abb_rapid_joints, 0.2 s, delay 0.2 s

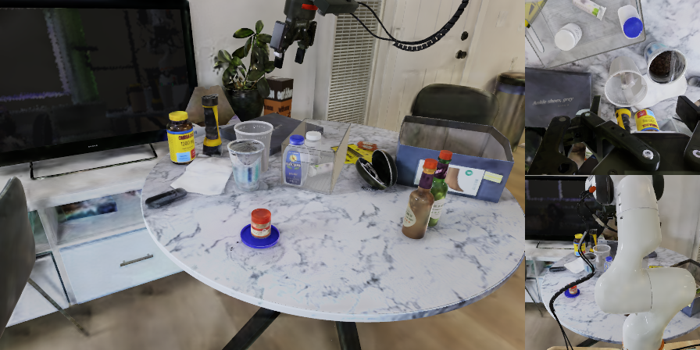R joints 0 34 -2 -77 4 125 -16, 782 -5 323, 20 4 -98, -21 98 0, 88. Camera 152 596 460, 69 -56 -46, -63 -77 1
MoveAbsJ [0.0,34.4,-1.5,-76.9,4.3,125.4,-15.6], vmax, fine, tool0;
g_MoveTo 88.2;

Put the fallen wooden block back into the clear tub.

Stop;
